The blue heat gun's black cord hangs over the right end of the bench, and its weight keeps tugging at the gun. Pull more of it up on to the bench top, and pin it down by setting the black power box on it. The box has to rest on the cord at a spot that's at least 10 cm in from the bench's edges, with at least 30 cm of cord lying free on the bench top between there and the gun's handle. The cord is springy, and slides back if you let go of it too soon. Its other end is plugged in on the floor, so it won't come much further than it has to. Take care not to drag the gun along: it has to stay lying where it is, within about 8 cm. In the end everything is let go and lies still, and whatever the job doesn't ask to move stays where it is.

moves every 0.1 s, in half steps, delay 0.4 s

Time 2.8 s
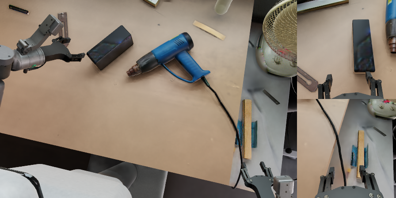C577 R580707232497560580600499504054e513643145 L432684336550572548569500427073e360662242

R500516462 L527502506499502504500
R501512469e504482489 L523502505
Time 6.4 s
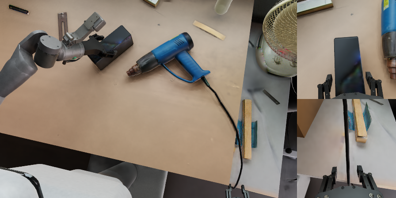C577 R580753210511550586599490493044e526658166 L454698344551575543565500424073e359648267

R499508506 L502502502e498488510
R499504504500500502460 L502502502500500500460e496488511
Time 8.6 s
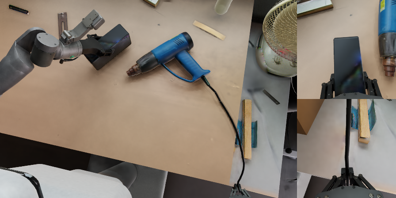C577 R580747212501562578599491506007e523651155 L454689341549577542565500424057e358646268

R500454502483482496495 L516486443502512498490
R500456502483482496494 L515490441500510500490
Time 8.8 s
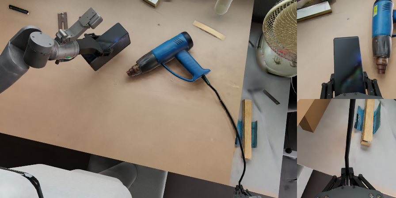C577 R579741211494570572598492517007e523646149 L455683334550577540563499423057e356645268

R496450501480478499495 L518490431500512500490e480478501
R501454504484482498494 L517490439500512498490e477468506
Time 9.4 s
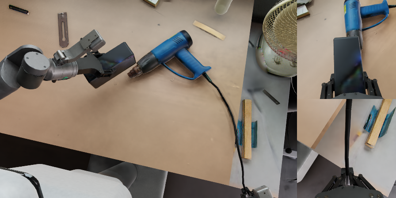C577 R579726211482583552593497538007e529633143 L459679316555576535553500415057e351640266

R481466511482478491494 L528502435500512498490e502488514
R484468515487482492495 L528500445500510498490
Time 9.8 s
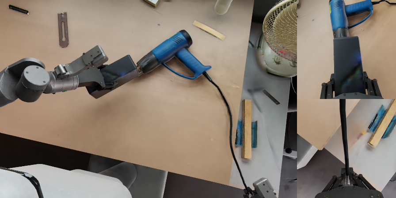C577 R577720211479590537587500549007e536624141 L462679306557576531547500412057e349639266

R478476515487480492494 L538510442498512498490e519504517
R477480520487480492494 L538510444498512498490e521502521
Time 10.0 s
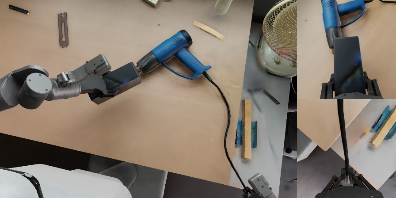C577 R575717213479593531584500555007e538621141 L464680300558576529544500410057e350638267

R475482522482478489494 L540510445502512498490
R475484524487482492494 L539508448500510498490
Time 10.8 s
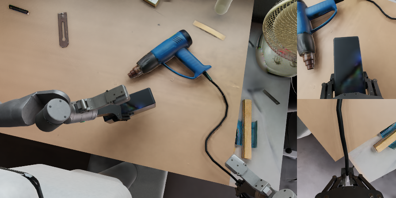C577 R566711221487599506571505570007e551613147 L477686281561576522533501405057e359644271

R478502540e539486543 L523506464498506498490
R485502522498500500494 L520504471498506498490e521496515
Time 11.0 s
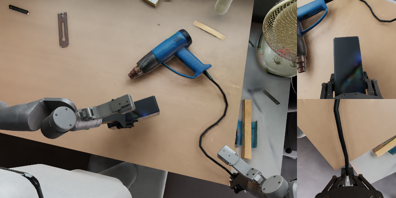C577 R562711226486599503570508571007e556614152 L480687276562576519529501404057e362645272

R483504519 L520504473500506498490e521494519
R481504519 L520502473500506498490
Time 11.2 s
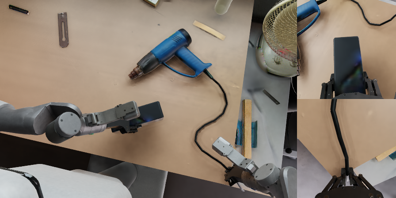C577 R559712231486599502571509570007e561613157 L483688272563576518527501404057e365647272

R484502517 L517500477
R484500517501502504495 L515498481500504498490
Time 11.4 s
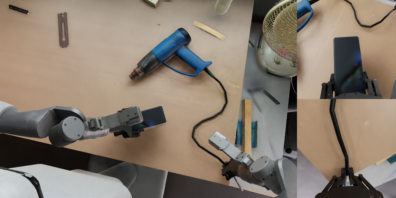C577 R558713233487599500571509570007e563613160 L485689269563576516525500403057e367647273

R484498517 L513498482
R486498514 L512498484e514494512
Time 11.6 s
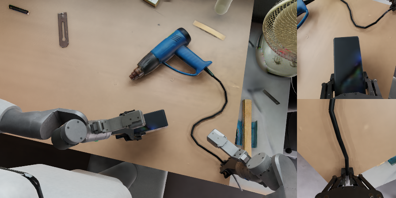C577 R557714234487599500571509570007e565613162 L486690267563576515523500403057e368647274

R486498512 L510498484e514492514
R484498513 L510498488500504500490
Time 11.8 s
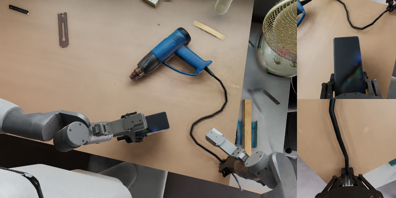C577 R556714235487599499572510569007e565613163 L487690266564576515523500403057e370648274

R482496515 L512498486
R484496513 L510496488
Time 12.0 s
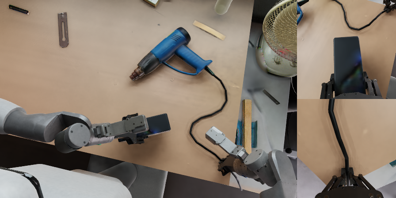C577 R556714235487599499572510569007e566613164 L488691264564576514522500403057e371647275

R485494510 L507496491
R487494510 L505496491
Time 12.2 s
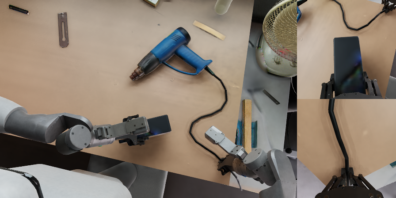C577 R556715236487599499572510568007e566613165 L488691264563576514522500402057e372647276

R487494510 L503496491
R487494508 L503496491
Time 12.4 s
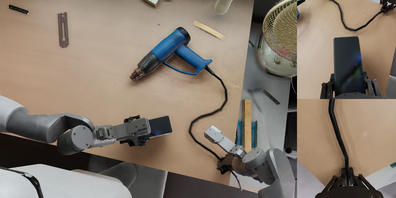C577 R555715236487599499572510568007e566613165 L489691263563576514521500402057e372647276

R487494508 L503496493
R487496508 L503496493
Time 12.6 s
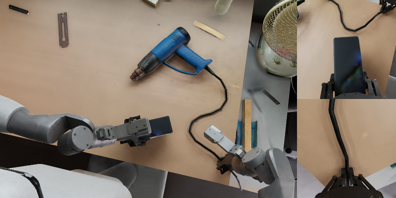C577 R555715236487599499572510568007e567613165 L489691263563576514521501402057e373647276

R487496508 L503496495
R487494508
R487494508
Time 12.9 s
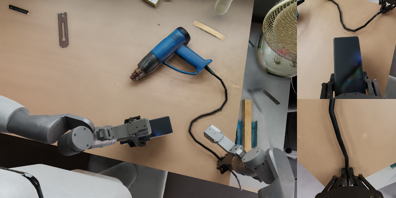C577 R555715236487599499572510569007e567613165 L489691263564576514521500402057e373647276

R487494508
R489494508
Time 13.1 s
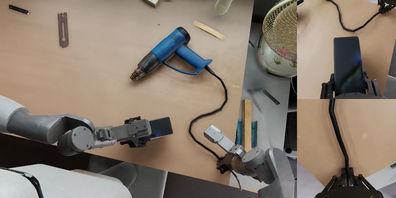C577 R555715236487599499572510569007e567613165 L490691262564576513521500402057e373647276

R489494508
R487494508
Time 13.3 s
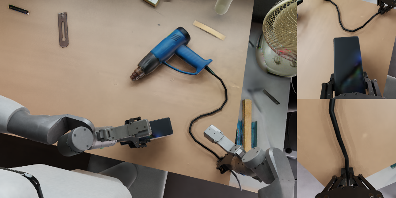C577 R555715236487599499572510569007e567613165 L490691262564576513521500402057e374648276

R487494508 L525492492502500498490
R489494508 L550482486
R489494508 L568486480499502496490
R489494508 L572492481
R489494508 L572498481
R489494508 L546498485
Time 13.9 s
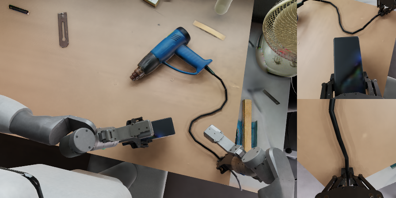C577 R555715236487599499572510569007e567613165 L494689261564575514521500402057e378649277

R489494508 L547500487
R489494508 L559502487e565500500
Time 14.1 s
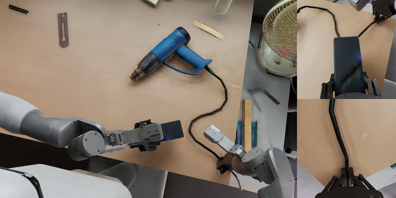C577 R555715236487599499572510569007e567613165 L501688259565574514520500402057e386651276

R489494508 L572500479e577496498
R489496508 L545502489
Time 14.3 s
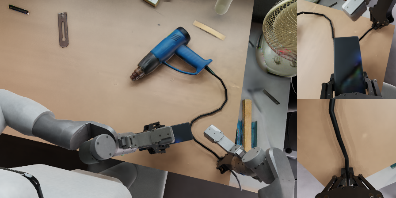C577 R555715237487599499572510568007e567613165 L507688257566574513520500402057e392653276

R489496508 L545504489
R489494506 L559506487
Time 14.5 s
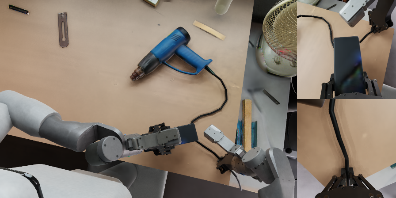C577 R555715237487599499572510568007e567613165 L513688255566574513520499402057e398653276

R489494506 L564504484
R489496508 L545506489
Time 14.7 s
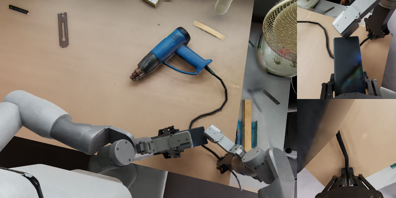C577 R555715237487599499572510568007e567613165 L518688254566574513520499402057e404653275

R489496508 L523520494
R489496506 L512530500
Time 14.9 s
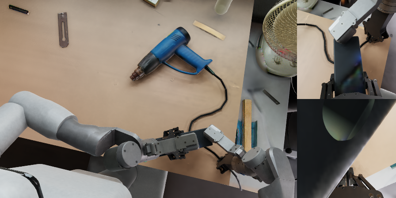C577 R555715237487599499572510569007e567613165 L524688252566574513520500402057e410653274

R489496506 L506532499
R489496506 L504526499
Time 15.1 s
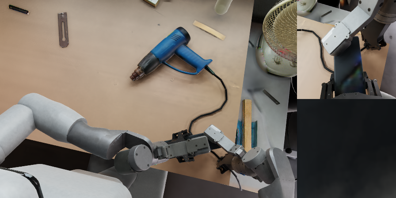C577 R555715237487599499572510569007e567613165 L529688251566574513520499402057e414653273

R489496506 L502524498
R489496506 L500520500
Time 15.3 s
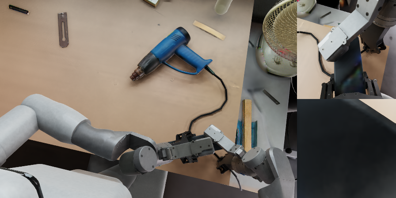C577 R555715237487599499572510569007e567613165 L530691251566574513520500402057e415653272

R489496506 L500518498
R489494506 L498516498
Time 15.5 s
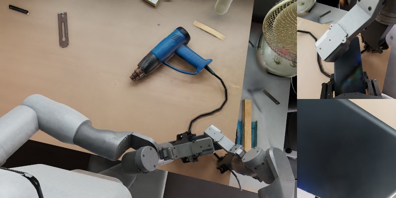C577 R555715237487599499572510569007e567613165 L531693251566574513520500402057e416653272

R489494506 L496518499
R489496506 L496518499
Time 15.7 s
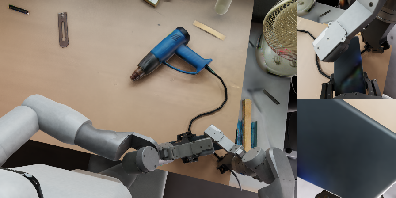C577 R555715237487599499572510569007e567613165 L531695251566574513520500402057e415653272

R489496506 L496520499
R489496506 L496520499
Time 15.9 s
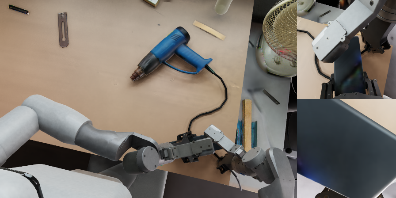C577 R555715237487599500572510569007e567613165 L531695251566574514520500402057e415653272

R489496506 L496516499
R489496506 L494514499
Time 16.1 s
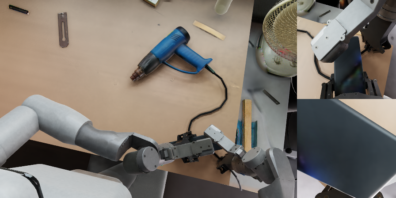C577 R555715237487599500572510569007e567613165 L531696251566574514520500402057e415653272

R489496506 L494514499
R489494506 L494512499
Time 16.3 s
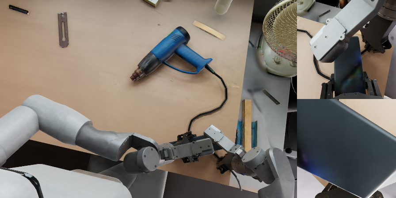C577 R555715237487599500572510569007e567613165 L532697251566574514520500402057e415653272

R489494506 L494512501
R489496506 L494512501
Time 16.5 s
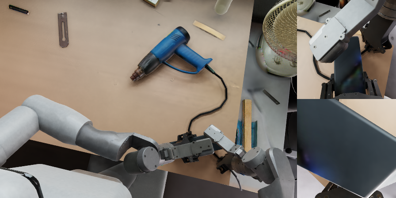C577 R555715237487599500572510569007e567613165 L532697251566574514520500402057e415653272

R489496506 L496510501e497508492
R489496506 L496508501e497508492
R489494506 L496508501
R489494506 L496508501
R489494506 L496508501
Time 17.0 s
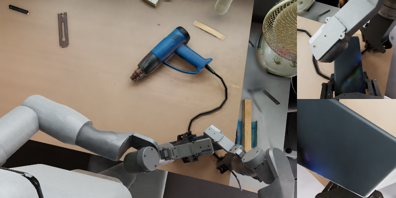C577 R555715237487599500572510569007e567613165 L531697251566574514520500402057e415654271

R489494506 L496508501
R489496506 L496508501
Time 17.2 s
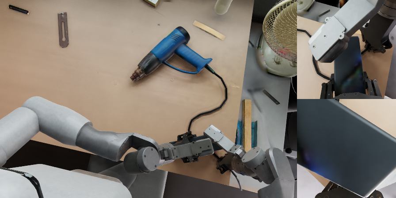C577 R555715237487599500572510569007e567613165 L532697251566574513520500402057e415654271

R489496506 L496508501
R489494506 L496508501
R491494505 L496508501
R491494505502500502514 L496508501
R489496506502500502513 L496508501
R493496505500500502509 L496508501
R504502499 L496508501
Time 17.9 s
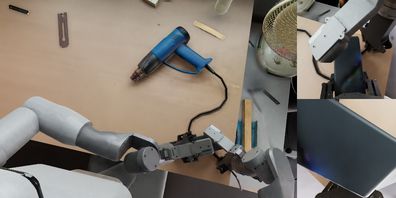C577 R555715237487599500572510569007e567613165 L532697251566574513520500402057e415654271

R506502499 L496508501
R504502499 L496508501
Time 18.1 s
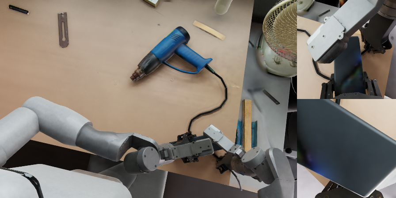C577 R553714238485599501572510569017e566614165 L531697250566574513520500402057e415654271

R504500499 L496508501
R502500500500500500511 L496508501500500502517
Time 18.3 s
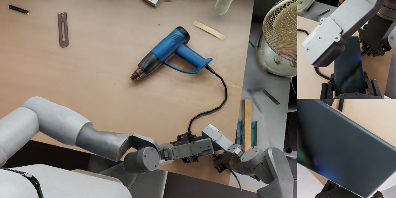C577 R553714238485599501572511569018e566614165 L531697250566574513520500402057e415654271

R502500500500500500511 L496508501500500502517
R500500500500500500508 L496506503500500502515
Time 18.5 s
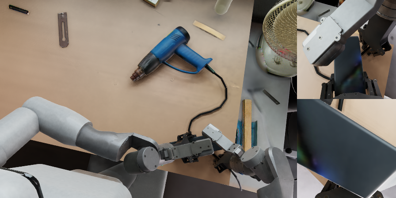C577 R553714238485599500572511569018e567614165 L531697250566574513520500402057e415654271

L499498504
L501498504
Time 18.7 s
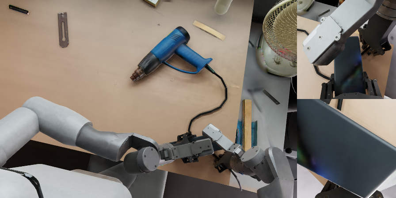C577 R553714238485599500572511569022e567614165 L531698250566574513520500402058e415654271

L500496502
L500496502
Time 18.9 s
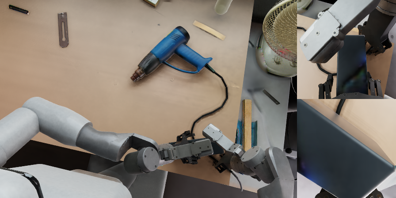C577 R554714238485599500572511569029e567614165 L531699250565574513520500402072e415654271

R507480495 L490476500
R515460490 L479456497
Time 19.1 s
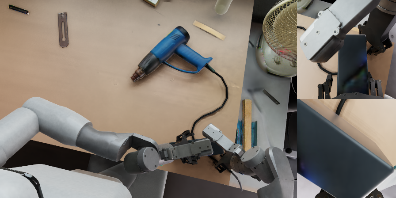C577 R554714238485599500572511569029e567614165 L531699250565575513520500402072e415654271

R533448477504502501500 L460438502
R547446464507502505500 L442432507
